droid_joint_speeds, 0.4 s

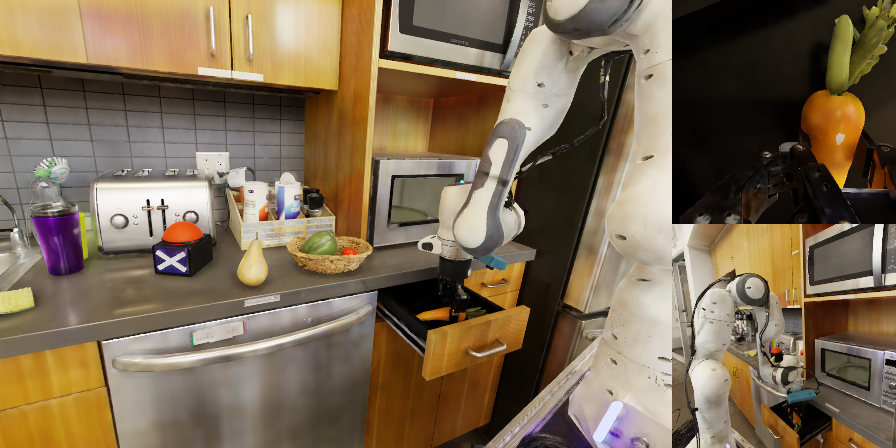R joints -13 14 -4 -157 -22 169 -52, 365 -95 55, -3 -6 -100, -84 54 -1, 35. Camera -36 607 500, 76 -59 -28, -60 -80 4

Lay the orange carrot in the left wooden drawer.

[0.00, 0.01, 0.00, 0.01, 0.00, 0.00, 0.00, 0.43]
